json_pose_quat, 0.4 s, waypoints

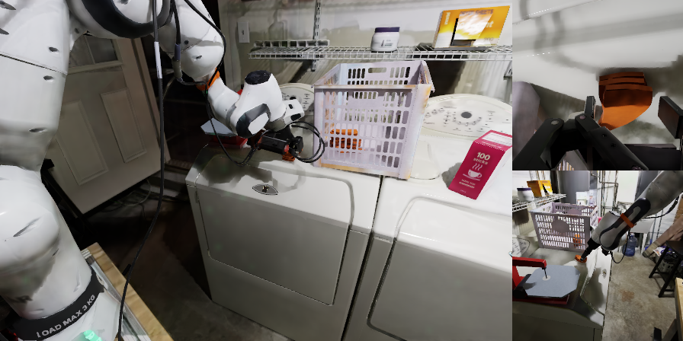R 718 11 26, 51 5 -86, -11 99 -1, 64. Camera 44 -455 449, 62 58 -52, 67 -75 -4
{"arm": {"position": [0.718, 0.011, 0.026], "rotation": [0.267, -0.055, 0.962, 0.013], "gripper": 0.064}}

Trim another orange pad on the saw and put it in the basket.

{"arm": {"position": [0.719, 0.011, 0.027], "rotation": [0.267, -0.055, 0.962, 0.014], "gripper": 0.065}}
